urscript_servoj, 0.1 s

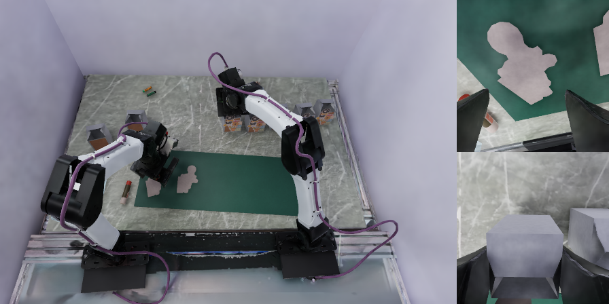R joints 28 125 106 -39 14 20, 478 -89 108, 58 4 -82, 7 -100 0, 63. L joints -23 94 56 -43 1 5, 246 199 41, 12 -7 -99, -47 -88 1, 85. Camera -160 24 952, 48 -9 -87, -8 -100 6
servoj([0.4833, 2.1732, 1.8530, -0.6788, 0.2371, 0.3405]) # right
rq_move(73) # right
servoj([-0.4076, 1.6486, 0.9697, -0.7578, 0.0141, 0.0799]) # left
rq_move(9) # left

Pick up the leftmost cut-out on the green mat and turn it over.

servoj([0.4782, 2.1779, 1.8382, -0.6583, 0.2276, 0.3370]) # right
rq_move(106) # right
servoj([-0.4043, 1.6610, 0.9526, -0.7286, 0.0151, 0.0871]) # left
rq_move(6) # left
